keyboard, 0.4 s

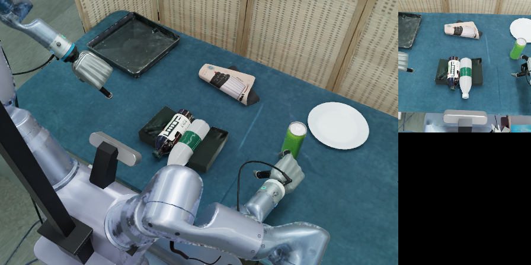R 205 967 612, -52 38 76, 80 -7 59, 87, tips -38 81 127, -46 154 134, -49 80 93, -60 80 76, -71 82 58. L -321 889 853, -22 97 13, 84 26 -47, 88, tips 21 70 139, 34 147 151, 41 67 105, 50 71 82, 65 73 70. Camera 1060, 0 80 60, 100 0 0

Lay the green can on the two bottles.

R> d86 f7 w24 i15 e12 j13 z7 L> z6
